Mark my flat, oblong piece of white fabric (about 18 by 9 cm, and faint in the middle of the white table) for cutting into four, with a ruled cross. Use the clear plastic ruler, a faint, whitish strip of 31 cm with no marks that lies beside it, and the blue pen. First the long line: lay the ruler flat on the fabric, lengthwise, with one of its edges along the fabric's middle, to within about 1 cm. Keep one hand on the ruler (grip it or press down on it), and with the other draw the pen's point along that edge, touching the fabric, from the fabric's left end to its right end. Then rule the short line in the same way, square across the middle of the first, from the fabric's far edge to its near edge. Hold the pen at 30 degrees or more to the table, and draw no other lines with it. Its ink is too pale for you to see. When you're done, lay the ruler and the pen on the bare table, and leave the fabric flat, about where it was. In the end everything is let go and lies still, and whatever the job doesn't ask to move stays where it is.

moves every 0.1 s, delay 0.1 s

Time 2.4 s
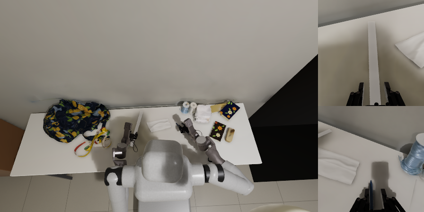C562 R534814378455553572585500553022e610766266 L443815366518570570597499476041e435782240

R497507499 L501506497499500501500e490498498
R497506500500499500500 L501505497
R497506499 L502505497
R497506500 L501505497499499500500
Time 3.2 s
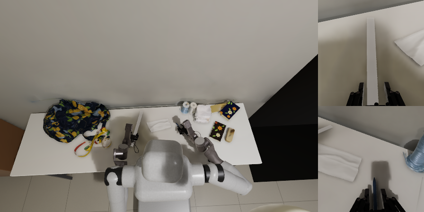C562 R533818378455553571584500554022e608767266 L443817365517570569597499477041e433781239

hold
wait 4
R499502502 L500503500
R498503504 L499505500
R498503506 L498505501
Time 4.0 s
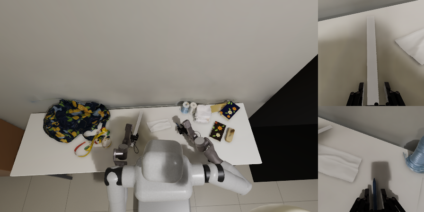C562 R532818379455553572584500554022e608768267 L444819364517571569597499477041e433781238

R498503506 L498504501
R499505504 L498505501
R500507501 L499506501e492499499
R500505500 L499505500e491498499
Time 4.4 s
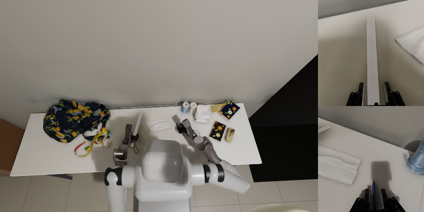C562 R532820380455553572584500554022e607770268 L443821365517571569597499478041e432781238

R500505500 L499505500
R500506500 L500506500
R500505499 L500505500
R500505500 L500505500
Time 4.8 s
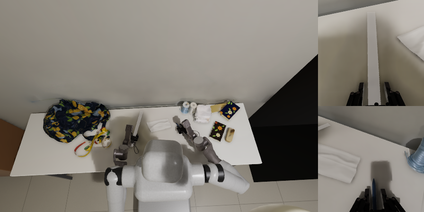C562 R532822380455553572584500554022e606770268 L443823364517571569597499477041e431781238

R500506500 L500505501
R500506500 L500505500
R500500500 L500500500
R500500500 L500500500
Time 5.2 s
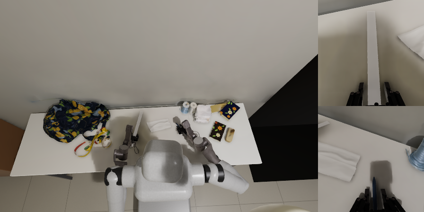C562 R532824380455553572584500554022e606771268 L443824365517570569597499477041e431781238

hold
hold
hold
R500502500
R500503500
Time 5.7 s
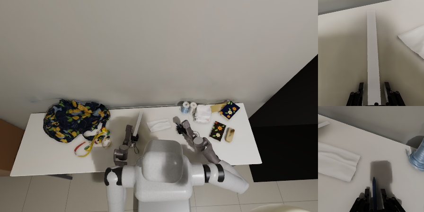C562 R532824380455553572584500554022e605771268 L443824365517571569597499477040e431781238

R500504500
R500505500
R500507499
R500500500500500500500
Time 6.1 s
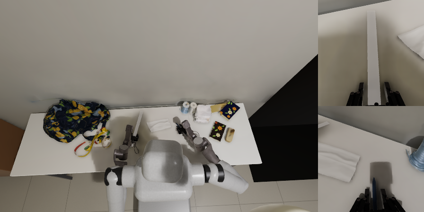C562 R531824381454552572584500554021e605771268 L443824365516571569597499477040e431781238

R500500500
hold
hold
hold
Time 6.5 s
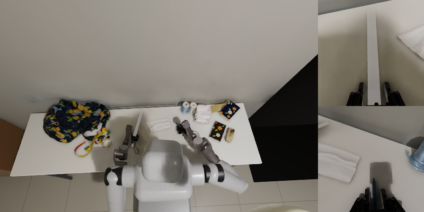C562 R531824381454552572584499554021e605771268 L443824365516571569597499477040e431781238

R501502498499500500494 L500501500500500500494
R501504496499500500494 L500503499500501501494
R501503497499500499490 L500502499500501500488
R501503497499500499491 L500502498500500500488
R501502498499500500493 L500502498500500500488
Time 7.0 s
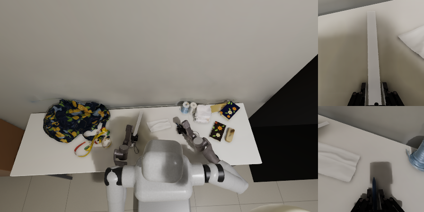C562 R531825381455553572584500554008e605771268 L443824365516570569597500477027e431781238

R500502498500500500495 L501501499500500500488
R501502498500500500495 L501501499499500500488
R501502499500500500495 L500501499499500500494
R501502499499500500495 L500501499500500500494
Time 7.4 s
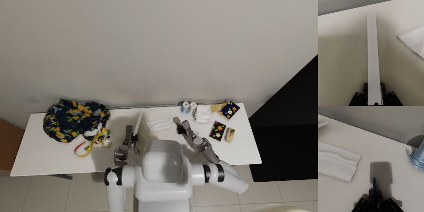C562 R531825381454552572584500554007e605771268 L443824365516570569597500477024e431781238

R501502499499500500504 L500501499500500500494
L499501499500500500504
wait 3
R497493499 L503494501499502500500
R493485498 L506487504499504500500
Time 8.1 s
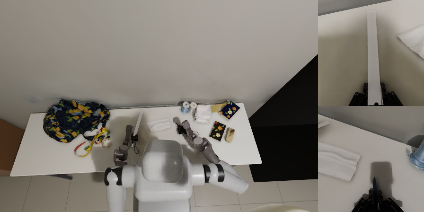C562 R531825380455554571584500554007e605771268 L443824364517571568597500476024e428781239

R482479498505496495500 L511484511501511500500
R475477498509492490500 L515483516503517500500
R473480497509489489500 L512487516503519501500
R475483499510488489500 L511490516502519501500
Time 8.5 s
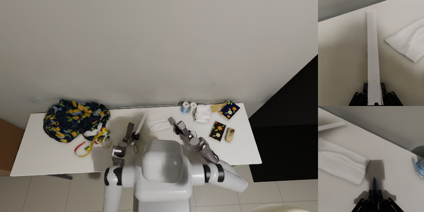C562 R524819378455554571578485561007e606771271 L449821367532571563590498457024e418782246

R478487499510488488500 L511492515502519501500
R479488499510488488500 L512492515502519501500
R479488499511488488500 L511494514502518501500
R480489499511489487500 L511494515502518501500
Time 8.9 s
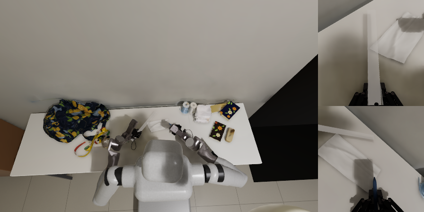C562 R516816378454554571562462569007e606771278 L454819372547571552575499434024e404780258

R480490498510489487500 L511496514502519501500
R479489499510488488500 L511495514502519500500
R480490499510488488500 L511497514501519500500
R482491499510488488500 L511497514502519501500
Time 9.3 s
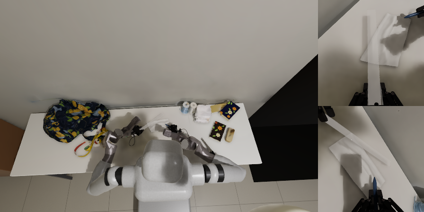C562 R510814376454554570540442571007e606770284 L460820375560571537554498416024e396778271

R488492500506493494500 L506496510502511501500
R489493500505494494500 L505497509502509500500
R488493500506493492500 L509498507501512500500
R486492500506492493500 L507498509501511501500
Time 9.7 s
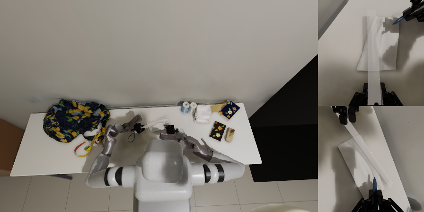C562 R506814376453555569525433570007e606770289 L463820378565571527539498408024e394776281

R491493500504495497500 L504496508502507500500
R493494500504497498500 L504497506502506500500
R492494500505496496500 L505499505501507500500e493491516
R490495500504495495500 L506499506501508500500e492489519
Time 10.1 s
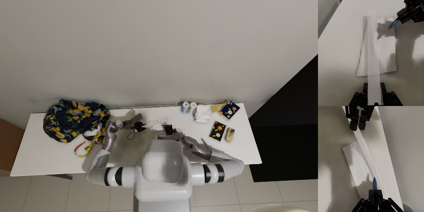C562 R503813375453554569516428567007e606769293 L465820379568570520530498405024e393774287

R490494500504494495500 L503500507502508501500
R491494501504495496500 L505500506501507500500
R495495501503497498500 L504498504501504500500
R497496501 L503496503e497496505
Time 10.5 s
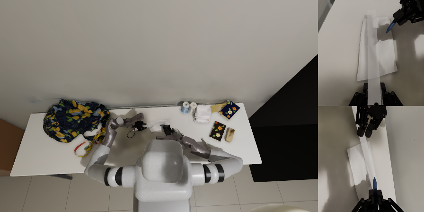C562 R501812375452555569507424565007e605769296 L465822381569571515522499402024e392772292

R498496501 L502496502e496496502
R498496501 L500497502
R498496501 L501497502
R498497500 L501496502
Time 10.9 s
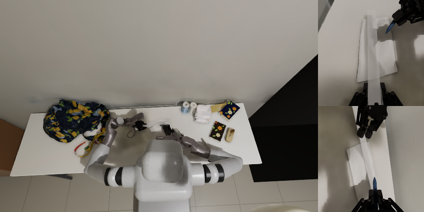C562 R501812375452554569507424565007e605769296 L466821381569571514521499402024e392771293

R498498500 L501497502
L501498501
hold
hold
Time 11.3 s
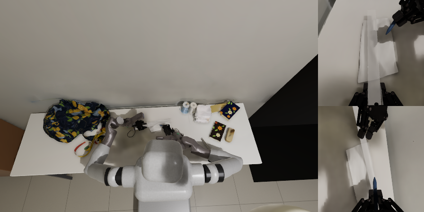C562 R500811376452554569507424564007e605768297 L466821381569571515521500402024e392771294

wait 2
R496500500502497497500 L500503500
R492500500505494493500 L500507501
R491500500506493491500 L500509500
R491501501506494491500 L501508500
R492501502506494491500 L500505499500499500514e494494502
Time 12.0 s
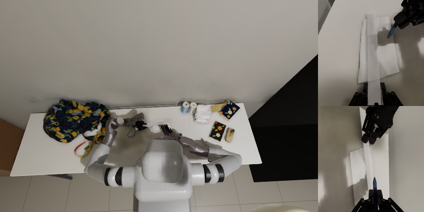C562 R496811375452554569492419558007e604768301 L466823381569571515521500402024e392771294

R491501501506493491500 L500503499499499500513e493492502
R492501501506493492500 L498501499499501501509
R491501501506493492500 L500499500
R491501501506493491500 L499493500
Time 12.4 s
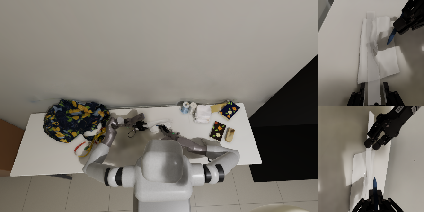C562 R493812375451555568476417550007e601767307 L466823381569570515521500402036e390770295

R490501501506493491500 L499486499
R491501501506493491500 L505485504501506501508
R491501501506493491500 L511488509501512503508e502488531
R491501501506493492500 L515493513500515503505e507486541
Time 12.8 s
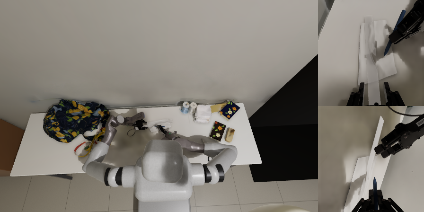C562 R489812376452556568460417539007e599765313 L468818382569572509513500401042e391768300

R490502501506493492500 L515498514500516504500
R491503501506493491500 L515501515500515504500
R491502501506493491500 L516501515500515503500
R491502501506493491500 L514505514500515503500e519483539
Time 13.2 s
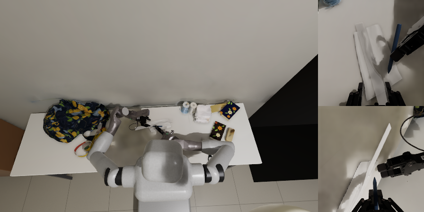C562 R485813376452556567446421527007e596764318 L475818387566575493489501401043e397763315

R491502501505494492500 L513508512500513503500e518481536
R494501501503496495500 L505508508500507503500
R495502501503496496500 L500508502
R496503501504496495500 L495510498
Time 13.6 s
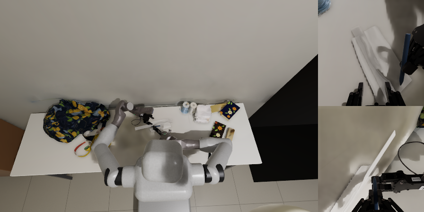C562 R482813376452557567437424519007e593763322 L478821390563576486478501403043e402759324

R496503501503497495500 L495511497e494490503
R496502501502498497500 L496511497e493488504
R498501501 L493508499
R499504500502498497500 L494507499
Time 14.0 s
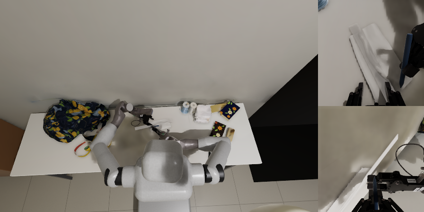C562 R481814376452557567433427514007e591762324 L478823389564576486477501403043e401757325

R497505501502497496500 L494509499
R496506501502497496500 L493512498e497492503
R497505501503497496500 L492514497e496491503
R499504500502498498500 L491514496499500503500
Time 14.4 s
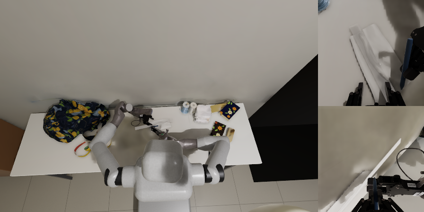C562 R479816376452557567429431508007e590762325 L478823390565575486477502403043e400755326

R500502501 L491513496498500504500
L491513496498499504500
L491513497498499503500
L491513496499499503500
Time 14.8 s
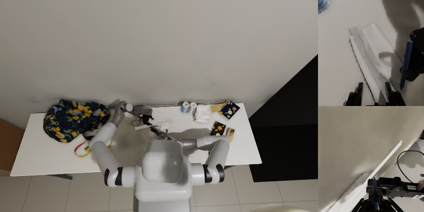C562 R479816376452557567428431507007e590762325 L478823390565575486477502403043e400754326

L491513496499499503500
L491513496498499503500
L491513496498500503500
L491513496498500503500
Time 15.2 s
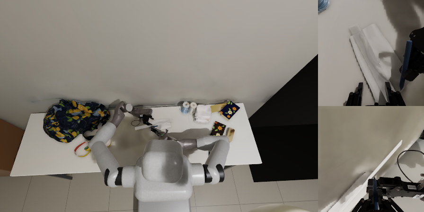C562 R479816376452557567428431507007e590762325 L478823390565574486477502403043e400754326

L491513496498499504500
L491513496498499504500
L492513496499499503500
L492513496499500503500
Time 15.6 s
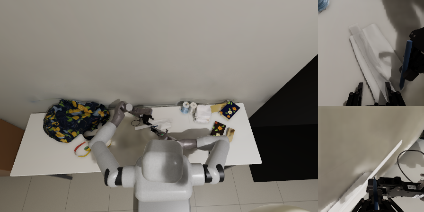C562 R479816376452557567428431507007e590762325 L478823390565575486477502403043e400754326

L491513496499500503500
L491513496498499504500
L491513496498499504500
L492513496498499503500
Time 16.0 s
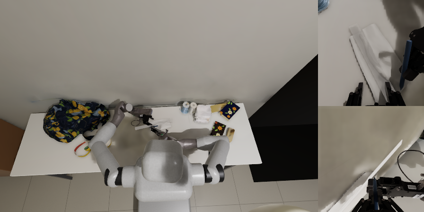C562 R479816376452557567428431507007e590762325 L478823390565575486477502403044e400754326

L492513496499500503500
L492513496499500503500
L492513496498499503500
L492513496498499503500
